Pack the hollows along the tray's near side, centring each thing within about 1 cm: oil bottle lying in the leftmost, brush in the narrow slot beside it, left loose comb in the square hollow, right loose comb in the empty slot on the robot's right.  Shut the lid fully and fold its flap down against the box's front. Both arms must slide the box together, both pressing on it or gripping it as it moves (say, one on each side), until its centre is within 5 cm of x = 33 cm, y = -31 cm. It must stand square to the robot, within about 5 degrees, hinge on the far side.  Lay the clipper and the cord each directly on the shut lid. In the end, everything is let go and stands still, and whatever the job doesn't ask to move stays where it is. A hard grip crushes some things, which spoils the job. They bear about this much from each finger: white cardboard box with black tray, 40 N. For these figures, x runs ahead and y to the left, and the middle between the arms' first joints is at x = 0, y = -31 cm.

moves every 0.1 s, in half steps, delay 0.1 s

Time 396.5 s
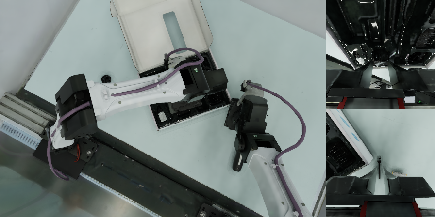C580 R562688276513584553598498479021 L515674282493599514596502529046

R502512502
R502512500500498500478 L500496500502496498514
R502512498498498500478 L500496500502498500513
R503512493496500499487 L500496500500498500511
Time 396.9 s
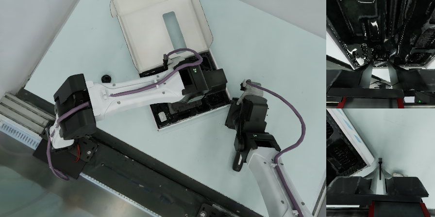C580 R561688278512583555598499480004 L515674282494599514595502531057

R504512489 L500494500
R505484481494498499500 L500472500
R507454472494496499500 L500452500
R507426470494490499496 L480426499503500491500
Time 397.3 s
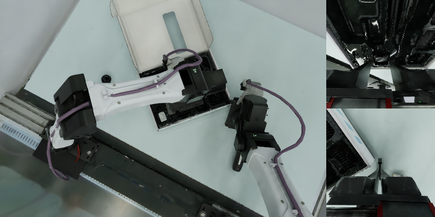C580 R561688278512583555598499480004 L515673282494599514595502531058

R509400468496486499496 L460410501506498485500
R506384485502482498496 L425426499508498478500
R503376506510482498496 L413442501511496472500
R498384511510480498496 L412466507515496467500
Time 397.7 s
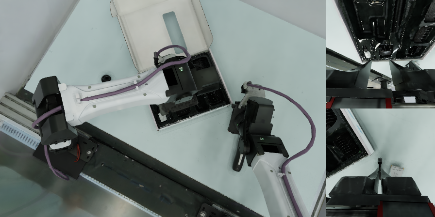C580 R561681273509586550599498486004 L507664280499599516595496531058

R485404509508480499496 L424482521516494463500
R473418507506480499496 L434490532518496460500
R467426508508482499496 L443490536518498460500
R451432512510484500496 L447490546518498460500
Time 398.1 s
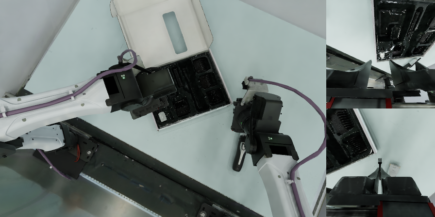C580 R559674273505587549600498494004 L490662280512597521592481535058

R440436516512484500496 L450492549518500460500
R438438519514486500496 L452498551518502462500
R439440521514488500496 L453500557518504462460
R443442524514492502496 L458500564518506462460
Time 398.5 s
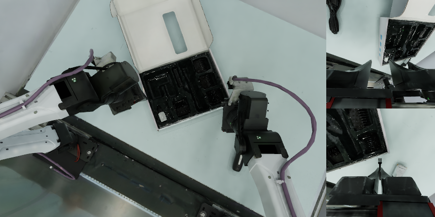C580 R550673273500588548600498504004 L477662285527592528585463538053

R443444524514494502496 L459500568518506462460
R440446527514494502496 L464502573520508462480
R434448532514492502496 L471504576522512462486
R435452534515492504496 L476502575522514462500
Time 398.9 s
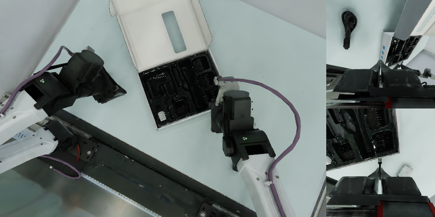C580 R539672274496587549599498512004 L465665296540584536574447542000

R438458531513494502496 L486502582526514461500
R440462529511496502496 L493500587527516459500
R440458531513496502496 L499498589530516460500
R440456531513496502496 L505502597528516461500
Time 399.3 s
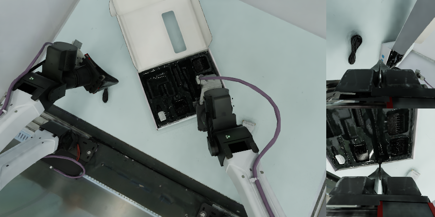C580 R530672275492587548598499518004 L460669306550576541564435541000

R442456530513496502496 L509502600532514460500
R442458530513496502496 L510500604534512460500
R440458529513494502496 L508498606536510459500
R440460529513494502496 L507494610538508459500
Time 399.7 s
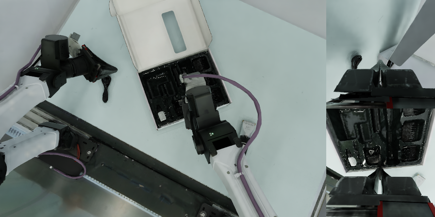C580 R521672276489587548597499524004 L458674318561566544553425539000

R444458528513496502496 L507490608538508461500
R458456528513498502496 L506482584533508468500
R466456526511500502496 L507474576532506472500
R472456525511502502496 L505466574532506474500
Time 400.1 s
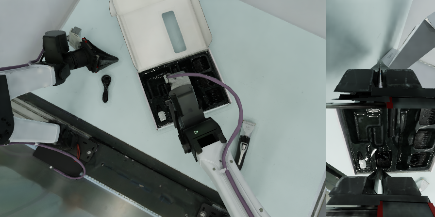C580 R512673277486587547595499530004 L457679329569554548541416535000

R472456525511502502496 L502470573530504476500
R473458519511502502496 L499476567527504479500
R479458518511502502496 L500474557524504484500
R483458517511502502496 L501472551524504486500
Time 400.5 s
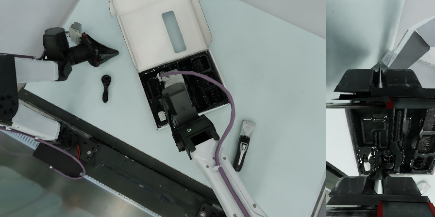C580 R508673278485587548595499532004 L457680336573544552532410530000

R485458521511502502496 L500474547522504486500
R485458521511502502496 L497480543520504488500
R483458521509502503496 L497486541516504489500
R483456519511502502496 L497484539516504489500
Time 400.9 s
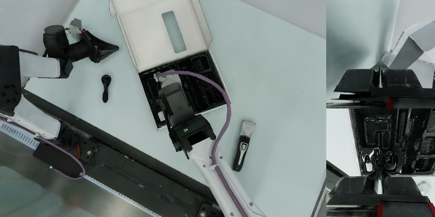C580 R507673278484587547594499533004 L457679340575540554529408528000

R487456518511504502496 L498482533517504491500
R493458515509504503496 L497482527515504493500
R495456517509504503496 L498482523515504495500
R497458517509506503496 L497482521513504496500
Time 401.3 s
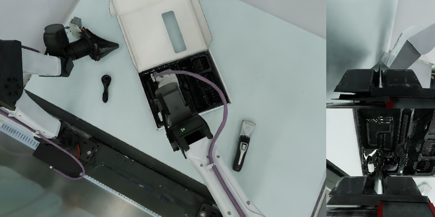C580 R505673279484587547594499534004 L457679342575537554526407527000

R497458517511506502496 L497484519513504496500
R498462514509504503496 L497486519514504498500
R501472508506502501496 L497488517512504498500
R500480502 L500492510508502499500
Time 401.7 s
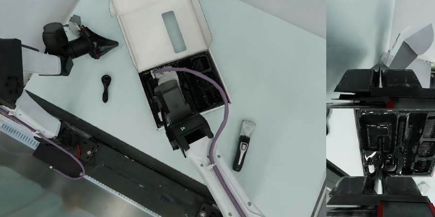C580 R505670281484585549595499532004 L457678343576534555525406523000

R500484500 L501496504
R502488500
R500488500
R498488500 L500504498
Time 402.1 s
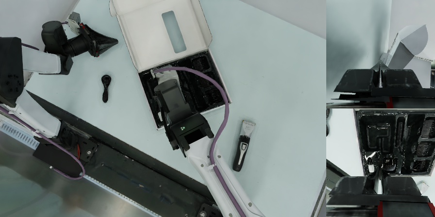C580 R505669281485585550595498532004 L457676345577532555524405520000

R498488502 L500504498
R498494500 L500504498
L500504498
L500504498
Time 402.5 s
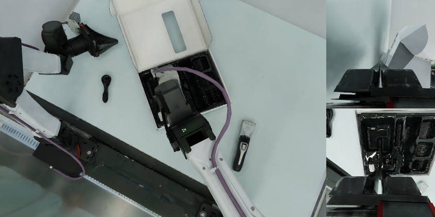C580 R505667281484585551595498532004 L457676345577532555524405520000

L500504498
L500504498
L500504498
L500504498
L500504498
L500504498
L500504498
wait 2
R493516509
R485532519
R485540519
R487548518
R492544514
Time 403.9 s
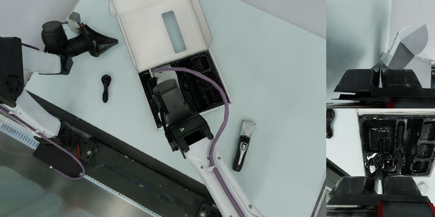C580 R503669282484584551594498533004 L457677344577532555525405520000

R497538509
R501534504
R502536502
R504538497493502497496
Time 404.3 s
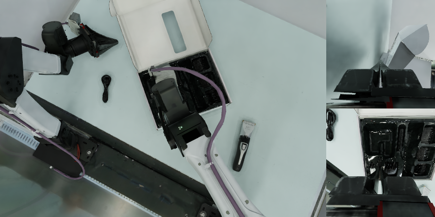C580 R502669284483583553594499533004 L457677344577532555525405521000

R504538497493502497496
R505536495493502497496
R505528495495502497496
R504514497498502498514
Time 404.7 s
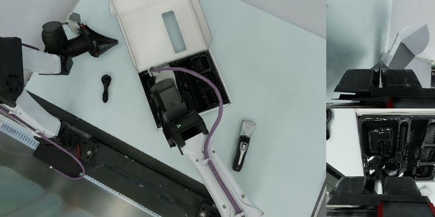C580 R502673283484584551594498533004 L457677344577532555525405521000

R500500502500502500512
R498496502502500500510
R500496500
R500484500
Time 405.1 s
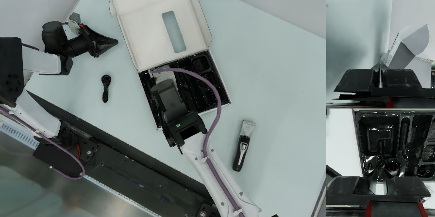C580 R503674283485585551595498532015 L457677344577532555525405521000

R500474500
R498440500
R498408500
R496410501
R499432496
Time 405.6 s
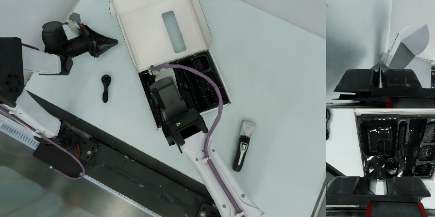C580 R502669284485584551595498532015 L457677344577532555525405521000

R506466485
R507474483
R504470489
R503470491
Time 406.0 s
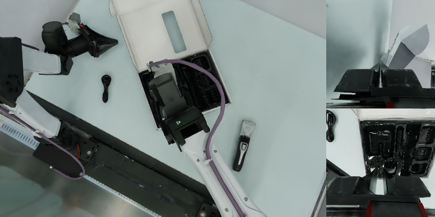C580 R502667284485585550595498532015 L457677344577532555525405521000

R501468496
R498468500
R496474503505500503500
R496486503
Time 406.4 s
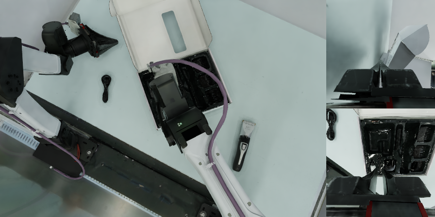C580 R503664283485585550595498532015 L457677344577532555525405521000

hold
R500508500
R500508500
R500508500
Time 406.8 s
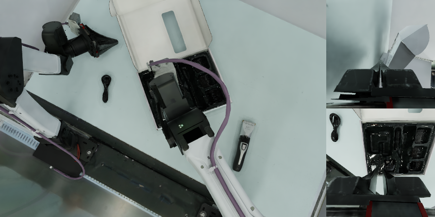C580 R502662283485584551595498532015 L457677344577532555525405521000

R500508502
R500508502
R500508502
R500508500
R500508500
R500506500
R500506500
R500506500
R500506500
R500506500
R500506502
R518510501502502512484 L525500516
R537512502504504522484 L551500534
R543514501504506526491 L556498541
R555496503510508535500 L568486551
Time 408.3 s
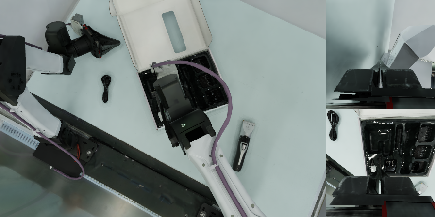C580 R505666282483585549595502531000 L460679345577534554526406523000

R549474512518508544500 L565478558508496499500
R551468512523506551500 L556478553508494499500
R551470512523506553500 L546482543508494499500
R553476511521506553500 L524482530506494497500
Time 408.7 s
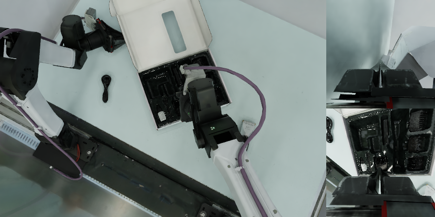C580 R518669282472580553596519522000 L471679350578535552527406522000

R548478510522504555500 L509482527506494497500
R515488516519498541500 L504480526508496497500
R485498519519494527500 L506478523508496497500
R472502513517492515500 L506478521508496497500
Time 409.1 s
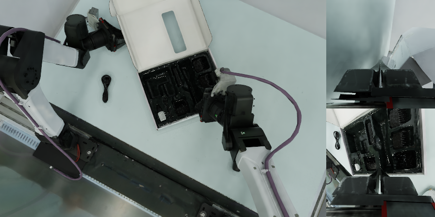C580 R527671284463572558592536515000 L472680351577535553527407524000

R476516500514490510500 L506478521508498497500
R492532489507492507500 L505480517508498499500
R501536484503494506500 L504486511506500499500
R504528489505496505500 L503496504
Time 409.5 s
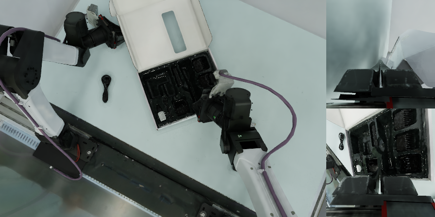C580 R524673284458567561590539520000 L472677353576533556525406521000

R504524489505496503500 L502498500
R506526487 L502482500
R506526485 L500464500
R505526483 L501436496503500495500
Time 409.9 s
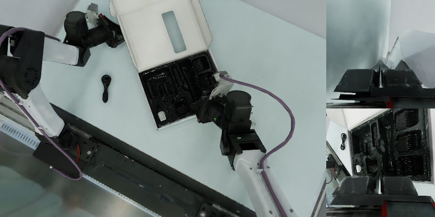C580 R524673284455564563589540523000 L472677353577533555525406521000

R507526483494498499500 L500406490507502491500
R507526483494498499500 L500402490510502490500
R507526481494498499500 L504396479515504481500
R507526481493500497500 L507400468518508473500
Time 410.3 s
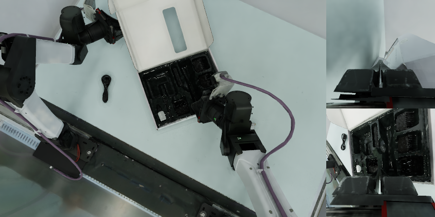C580 R524673285455563564589540523000 L473668354577529557523404518000

R505524483491500497500 L506418462514510473500
R505524481491500495500 L510410452518512473500
R507524483489500496500 L514398443520514474500
R507524481489500496500 L514404443519512479500
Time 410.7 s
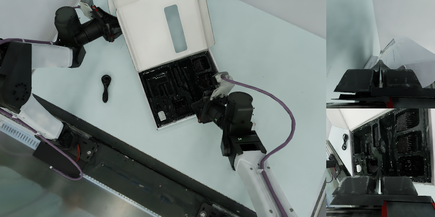C580 R524673285454561564588541524000 L473658351580517558511401513000

R507524483489500496500 L519402434516514485500
R505524481489500494500 L518408426510514490500
R505524483491500493500 L514428431505512495500
R505524483491500493500 L517438422502512498500
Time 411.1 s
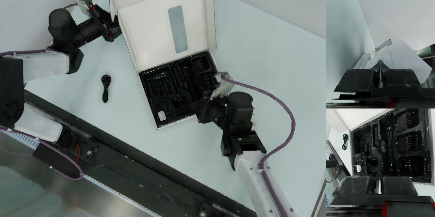C580 R524673285454561564588541524000 L476643343583506555505400503000

R507524483489502496500 L518456418496512499500
R507524483489502496500 L517476424490510502500
R501504492489500496500 L517480420489506504500
R490484500489500496500 L516484418487502508500
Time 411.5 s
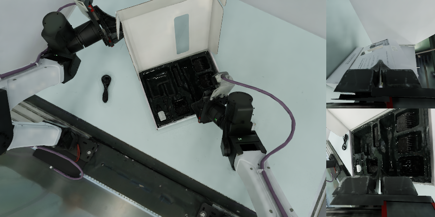C580 R524673285454561564588541524000 L480635334586503550504400500000

R489474504489500496500 L513494425485500509500
R494452499491502495500 L515500420483500517500
R497430496 L515512420478500526500
R500420498 L512526429477500530500
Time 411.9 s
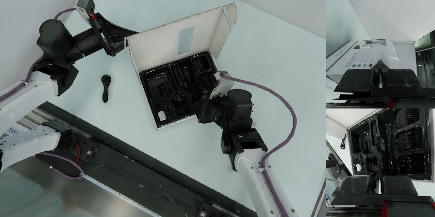C580 R524673283456568559589541520000 L484628321587507548507400503000

R501416492508500499500 L513528425478502534500
R504418487514498500500 L512528429480500536500
R514430465514498500500 L512534431479502534500
R527446445514498500500 L509536434481502534500
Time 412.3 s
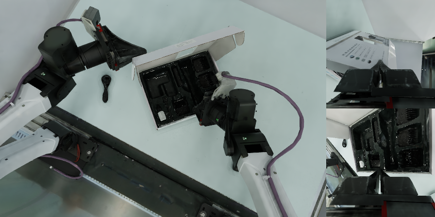C580 R525668280456569558589541519000 L488629311587520544517402510000

R531464424510498500500 L503538445485500531500
R539474418508498501500 L501540449487500531500
R539476422509494503500 L501538449489500528500
R540478424509492503500 L502536451490500526500
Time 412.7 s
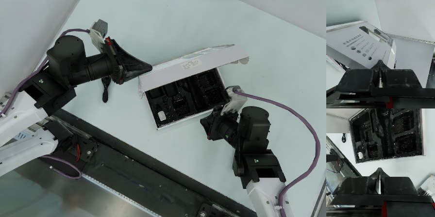C580 R531666269458568560590540517000 L491632301585534539529406517000

R529478442509492503500 L498528466494498521500
R528480449509490503500 L499534458492500524500
R533480454509490503500 L501542449490500526500
R522482466507490503500 L514556443487500533500
